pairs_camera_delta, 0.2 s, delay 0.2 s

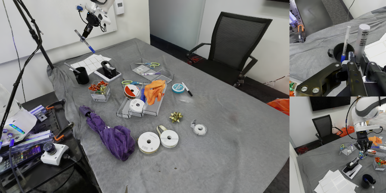R -377 -349 900, -63 65 42, -15 -64 76, 14. Camera 629, -6 -73 -68

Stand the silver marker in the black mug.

position x=-71 y=+5 z=-2 rotation rx=-1.8 ry=-4.6 rz=+7.0 grip=-14
